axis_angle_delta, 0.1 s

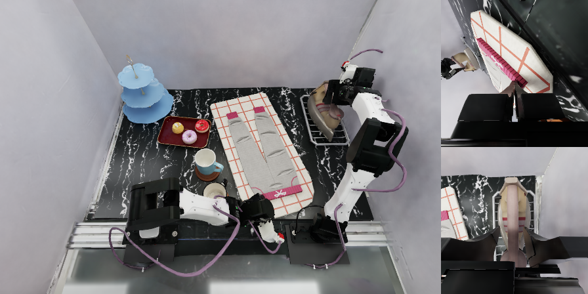R 539 -448 137, 77 0 -64, -2 -100 -2, 58. L 120 -111 43, 35 -61 -71, -35 62 -70, 0. Camera -124 33 850, 51 2 -86, 0 -100 -3

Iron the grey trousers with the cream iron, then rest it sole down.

right position: 0.4 -0.4 -1.1; rotation: -0.21 -0.98 0.04 3.0; gripper: 5.5
left position: -0.2 0.1 -0.3; rotation: 0.56 0.79 -0.26 1.2
